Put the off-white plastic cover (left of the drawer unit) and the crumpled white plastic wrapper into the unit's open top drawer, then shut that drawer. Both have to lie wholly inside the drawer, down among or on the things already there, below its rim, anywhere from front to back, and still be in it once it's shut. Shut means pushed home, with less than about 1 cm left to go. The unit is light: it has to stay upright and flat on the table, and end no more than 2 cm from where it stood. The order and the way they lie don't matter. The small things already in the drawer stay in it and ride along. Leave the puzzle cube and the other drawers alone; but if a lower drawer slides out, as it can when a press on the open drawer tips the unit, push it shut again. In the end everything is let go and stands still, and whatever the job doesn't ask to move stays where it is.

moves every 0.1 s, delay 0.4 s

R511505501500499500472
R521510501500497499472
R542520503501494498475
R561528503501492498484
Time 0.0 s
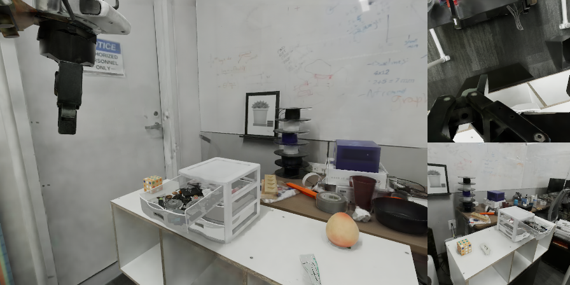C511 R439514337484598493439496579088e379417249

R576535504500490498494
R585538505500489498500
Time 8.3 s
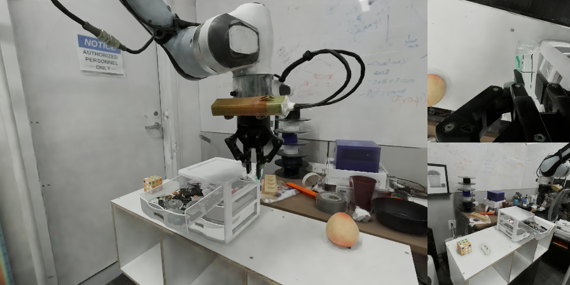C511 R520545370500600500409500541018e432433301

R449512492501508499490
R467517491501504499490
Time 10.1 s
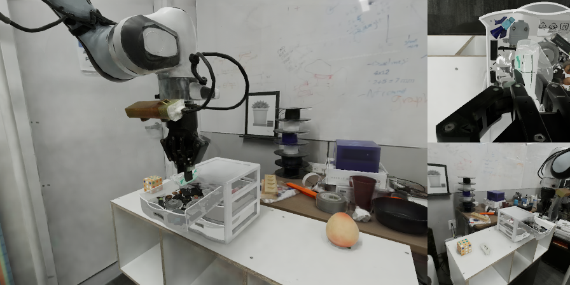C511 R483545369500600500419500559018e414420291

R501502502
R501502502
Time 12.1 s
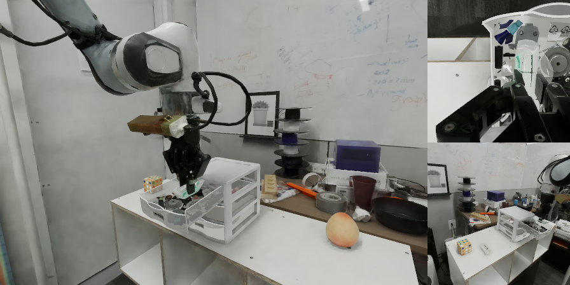C511 R484554368500600500420500560018e417422294

R498501497
R498500497
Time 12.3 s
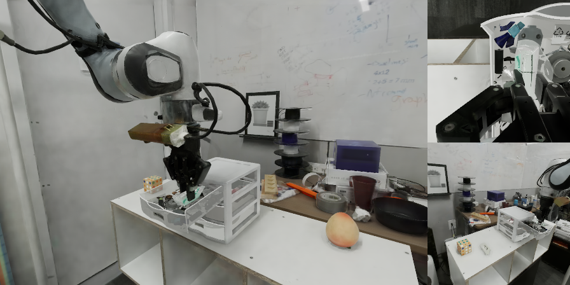C511 R484557368500600500420500560018e418423296

R498500497
R498499497
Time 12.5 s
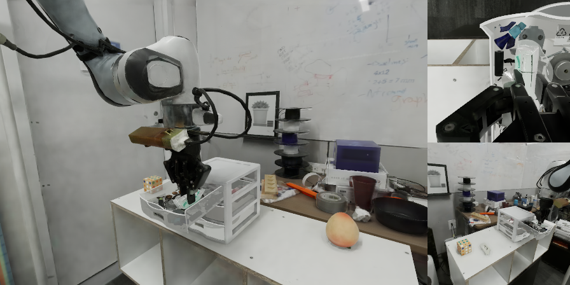C511 R484559368500600500420500560018e419424297

R498498498
R498498499
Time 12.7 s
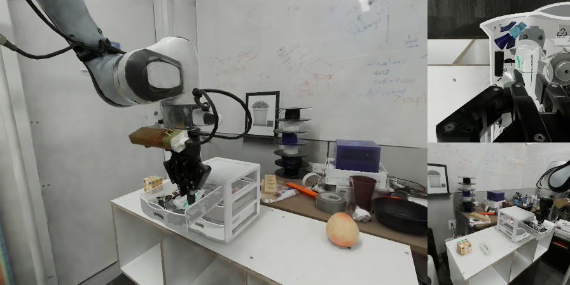C511 R484559368500600500420500560018e419424297

R498497499
R498497500
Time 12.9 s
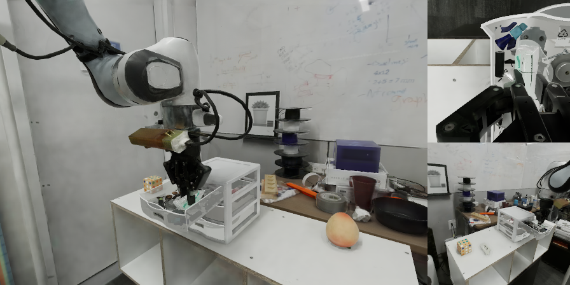C511 R484559367500600500419500559018e419424297

R499497500
R499498500
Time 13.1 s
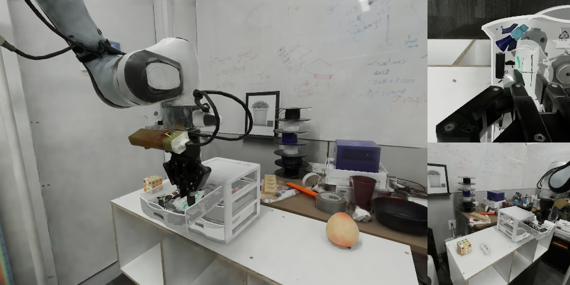C511 R484560367500600500419500559018e419424297

hold
hold
hold
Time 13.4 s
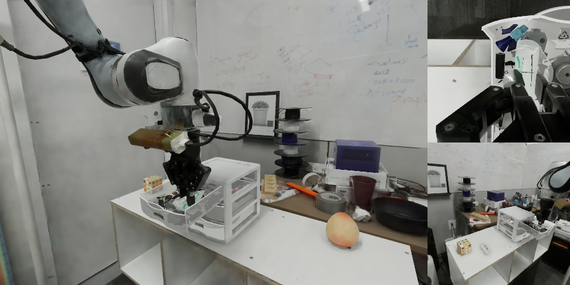C511 R484559367500600500419500559018e419424297

hold
hold
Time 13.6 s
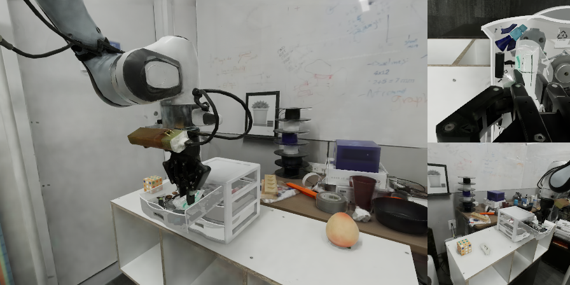C511 R484559367500600500419500559018e419424296

R500500500499500500518
R500500500499500500518
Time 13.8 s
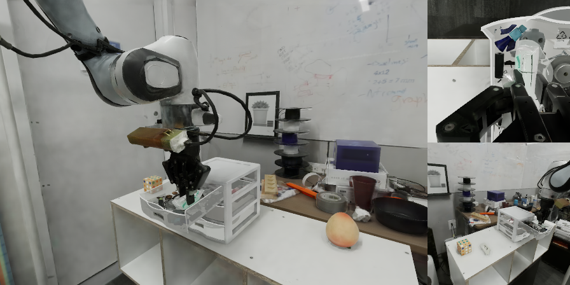C511 R483559367500600500419500559018e419424296

R500501500499500500518
R500501500499500500510
R500489500
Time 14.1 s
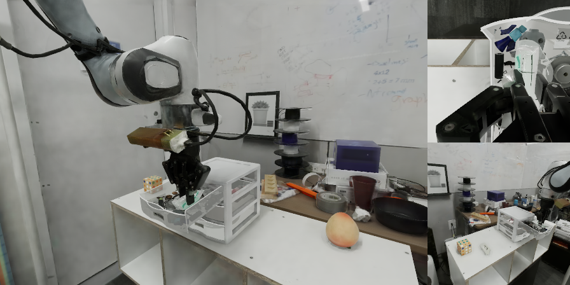C511 R483559367500600500419500559018e419424296

R500477500
R494461511
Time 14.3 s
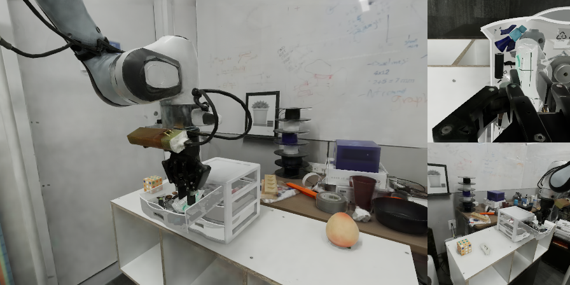C511 R483559367500600500419500559030e419424296

R488449522499501500500
R476457543499502500500
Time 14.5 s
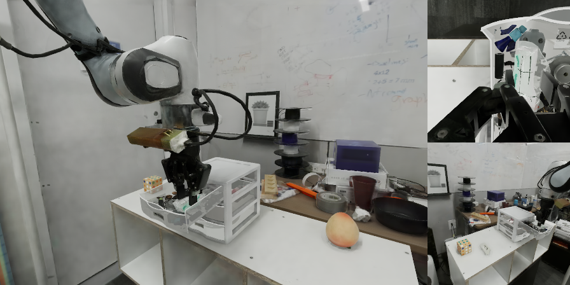C511 R483559367500600500419500559036e419423296

R466471559499503500500
R460486570499504500500
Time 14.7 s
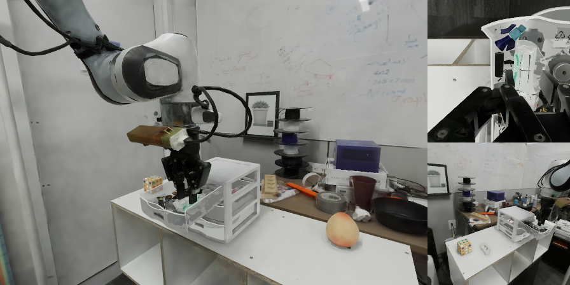C511 R483557367500600500419500559036e418423295

R458497574498504500500
R462502576497504500500
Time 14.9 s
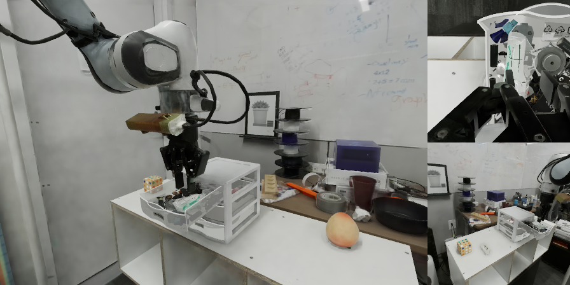C511 R482549370500600501419499559036e415421293

R466504577497504500500
R468506579497504500500
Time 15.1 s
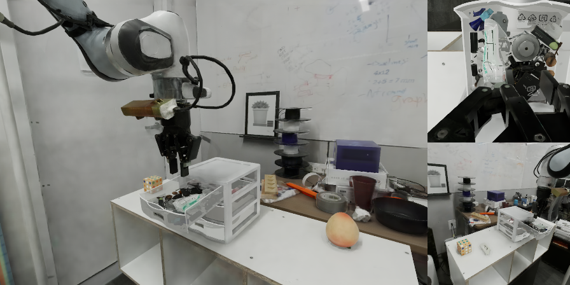C511 R476544378500600502419499559036e413421294

R469508579497504500500
R470517579496505499500
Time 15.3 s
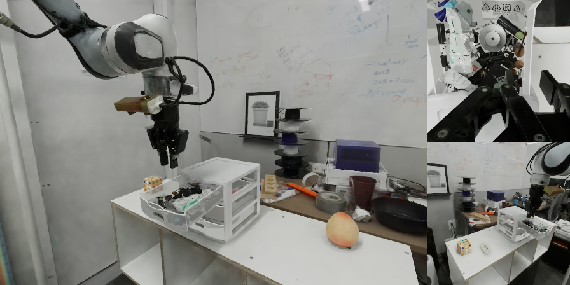C511 R467542389500600503420498560036e412422297

R470526579496505499500
R474543573497505499500
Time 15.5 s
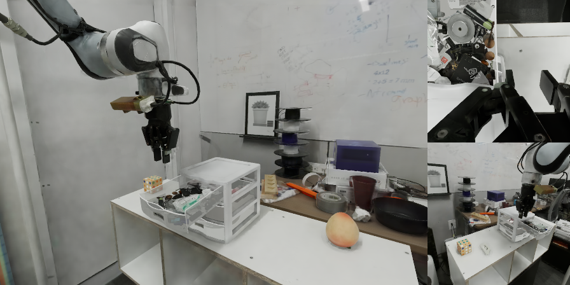C511 R460541399499600503421498561036e412424301

R477557567497504499500
R485571554497504499500
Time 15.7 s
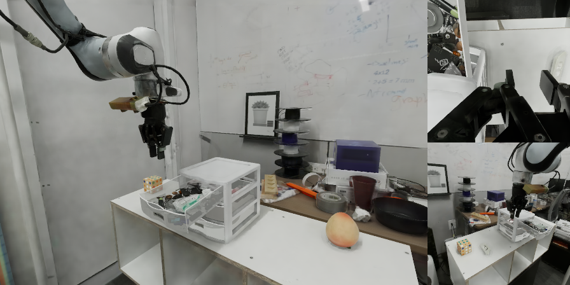C511 R454541410499600503421497562036e412427307

R491578544498504499500
R498574533499504498500
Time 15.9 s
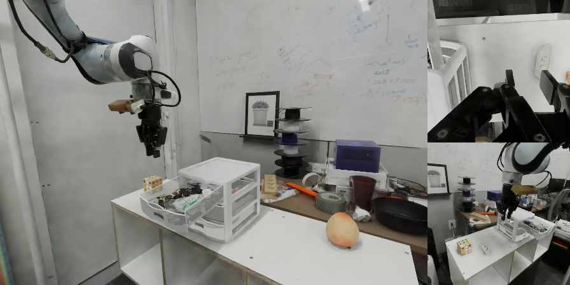C511 R447544420499600502422497563036e412431314

R503567525500503498500
R505551519500503498500
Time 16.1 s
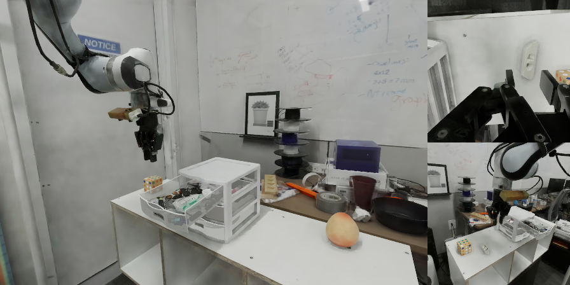C511 R442551428498600501423498564036e412438321

R506537515500503498500
R506522513501502497500
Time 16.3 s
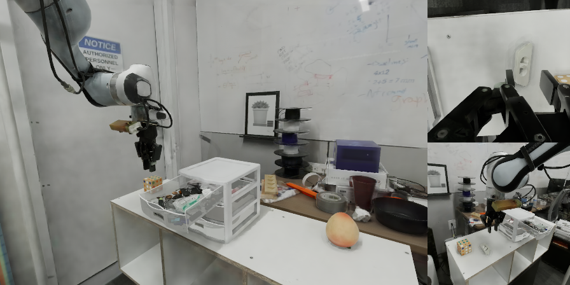C511 R439562433498600500424499564036e413445328

R505512511501502497500
R504506509501502497500
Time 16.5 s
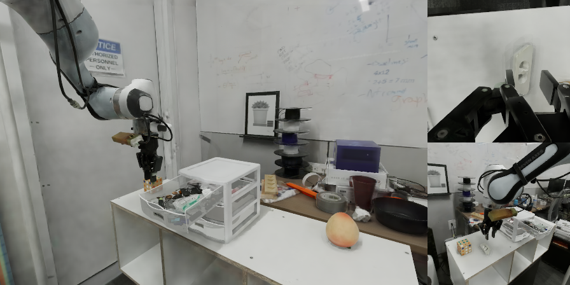C511 R439571435498600499424499565036e414451332

R504505508500502498500
R504505507500502498500
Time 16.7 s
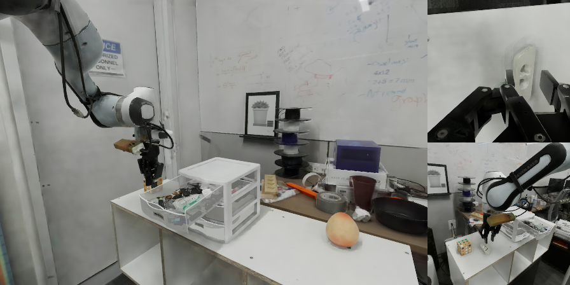C511 R439577436497600499424499565036e414454334

R504506506500502498500
R502507504
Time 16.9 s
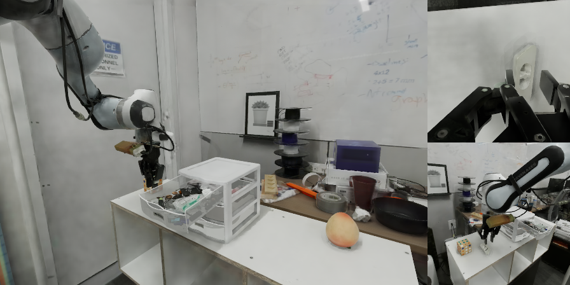C511 R439578436498600499424499565036e414455335

R501506503
R500503503
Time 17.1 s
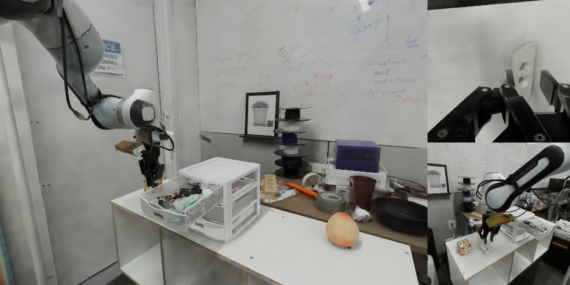C511 R439577437498600500424499565036e414455335

R500501502
hold
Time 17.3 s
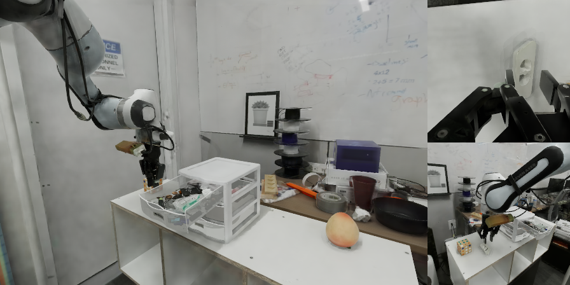C511 R440578437499600500425499566036e414456335

hold
hold
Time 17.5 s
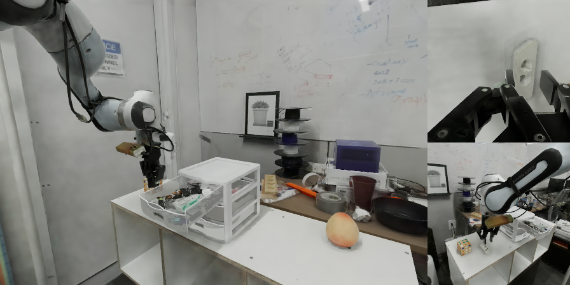C511 R440579438500600499425500567036e414457336

hold
hold
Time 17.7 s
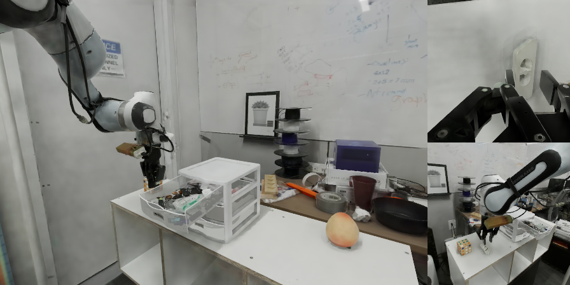C511 R440579438500600500426500567036e414457336

hold
hold
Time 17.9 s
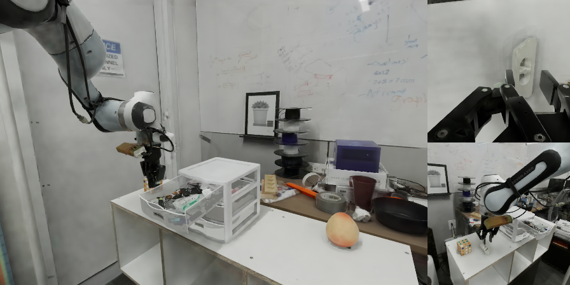C511 R440579438500600500426500567036e414457336

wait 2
R499506500500500500524
R498513502500499500524
R498524503500499500521
R498533504500499500512
R500535504
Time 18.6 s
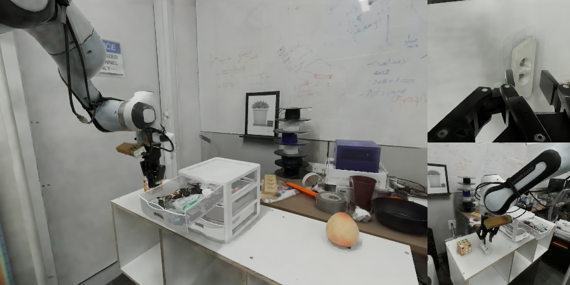C511 R440579439500600500426500567037e414458336

R501533505
R502525506
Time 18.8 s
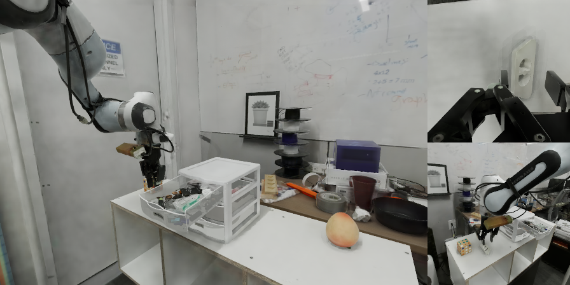C511 R440580438500600500425500567052e415458336

R502517507
R503510507
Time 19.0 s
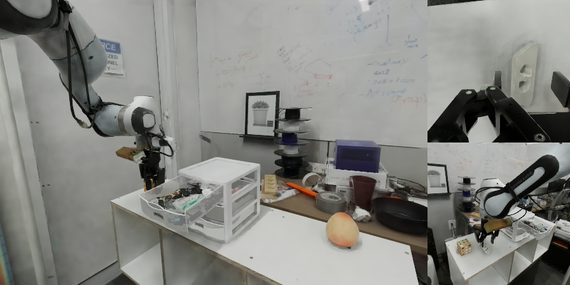C511 R439584438499600499425500566060e415460337

R503505506
R502502505
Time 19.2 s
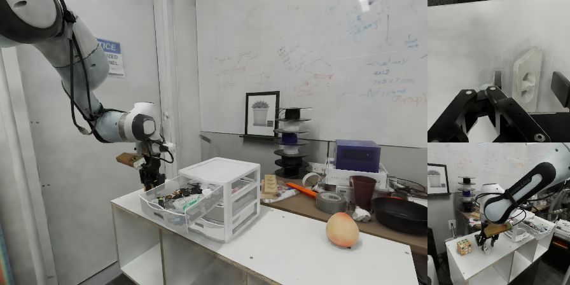C511 R439589438499600499425500566060e415463338

R502502505
R502502504
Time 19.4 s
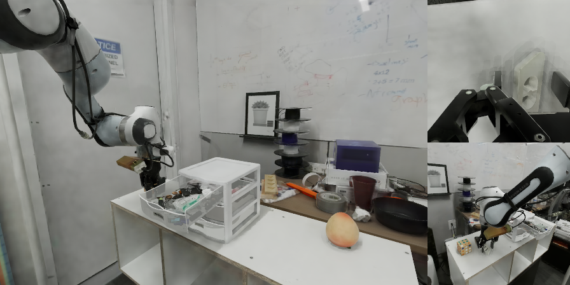C511 R439592438499600499425500566060e415464339

R502503504
R501503503
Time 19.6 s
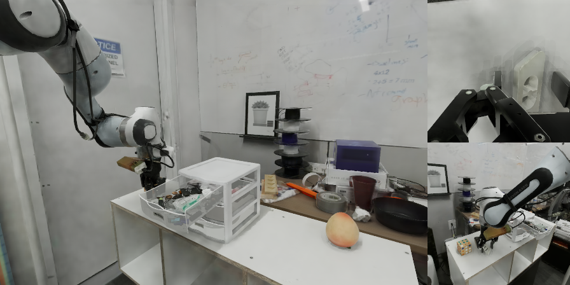C511 R439592438499600499425500566060e415465339

R501503502
R501502501
